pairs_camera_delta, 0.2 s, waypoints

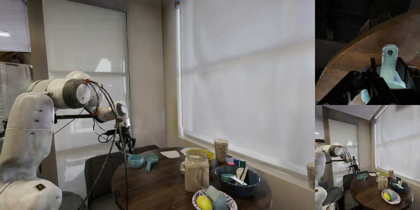R -184 309 961, 22 95 -20, 77 -4 64, 37. Camera 418, -3 -100 -6

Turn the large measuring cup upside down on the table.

position x=+2 y=+3 z=-1 rotation rx=+1.4 ry=+0.0 rz=-0.6 grip=-37
